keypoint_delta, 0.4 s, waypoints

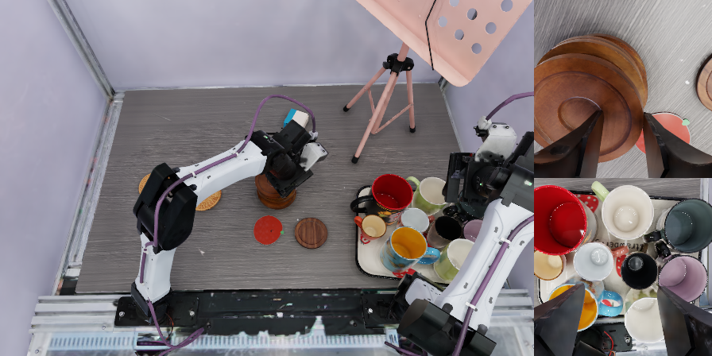R 400 696 367, 5 77 63, 100 -1 -7, 65. L 25 869 477, 30 92 24, 55 4 -84, 37. Camera 951, -2 86 50, 100 2 0

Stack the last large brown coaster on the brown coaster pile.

R500500500495500501504500500 L504512502492499512508500489
